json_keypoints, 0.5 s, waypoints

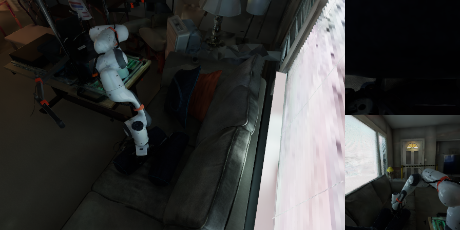R 505 -486 241, 11 -9 -99, 30 95 -6, 88. Camera 914 -950 1449, -27 58 -77, 91 42 0
{"arm": {"points": [492.5, -474.6, 359.8, 488.8, -537.2, 244.0, 521.7, -434.3, 237.9]}}

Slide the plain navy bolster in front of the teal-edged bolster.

{"arm": {"points": [447.2, -458.5, 385.0, 443.6, -520.6, 269.0, 473.9, -416.9, 262.9]}}
